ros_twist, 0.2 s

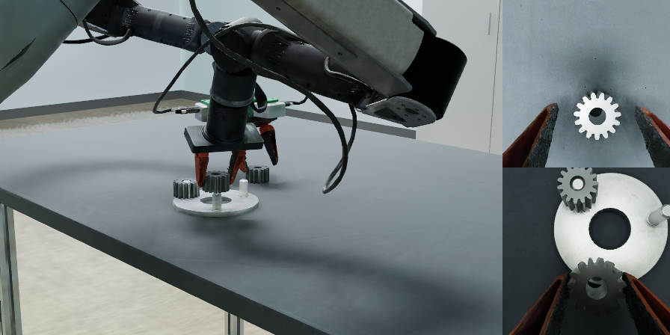R 257 -1 60, 14 39 -91, 93 -36 -1, 42. L 450 116 34, 0 -43 -90, -100 1 0, 65. Camera -485 -890 353, 66 72 -23, 74 -67 0

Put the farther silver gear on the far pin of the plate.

right_twist: {linear: {x: 0.003, y: 0.002, z: -0.017}, angular: {x: 0.00, y: 0.00, z: 0.00}}
right_gripper: {position: 0.000}
left_twist: {linear: {x: -0.006, y: -0.002, z: -0.045}, angular: {x: 0.00, y: 0.00, z: 0.00}}
left_gripper: {position: 0.065}
